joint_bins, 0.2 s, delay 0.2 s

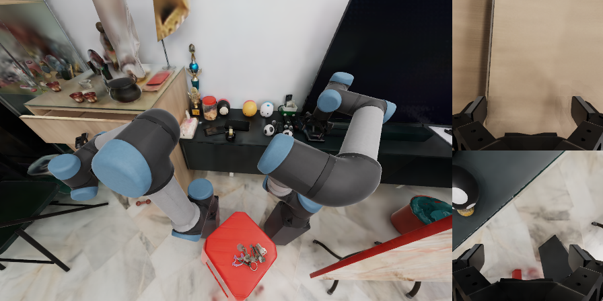R joints -214 -116 114 -89 -90 8, 330 -311 754, 2 -1 -100, -66 -75 0, 85. L joints -99 -83 110 -38 -216 78, 149 802 768, 88 46 11, -12 1 99, 85. Camera -328 115 1277, 68 4 -73, 8 -100 1

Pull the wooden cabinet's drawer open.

122 130 127 127 128 122 255 134 129 127 126 134 126 255
